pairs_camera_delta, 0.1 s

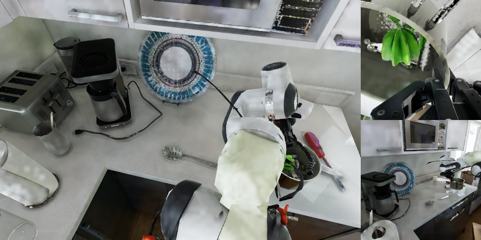R 424 91 767, 42 74 53, 4 -60 80, 11. Camera 798, 0 -64 -77

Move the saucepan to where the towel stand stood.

position x=+35 y=+21 z=+5 rotation rx=-0.7 ry=+3.9 rz=+4.5 grip=-11
